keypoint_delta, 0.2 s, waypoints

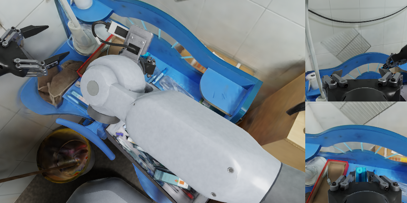R -20 559 322, 15 77 62, 92 12 -37, 27. L -219 457 305, 74 26 62, 64 0 -77, 90. Camera 780, 1 95 32, 100 -1 0

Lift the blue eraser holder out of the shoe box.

R497496510513497499489493511
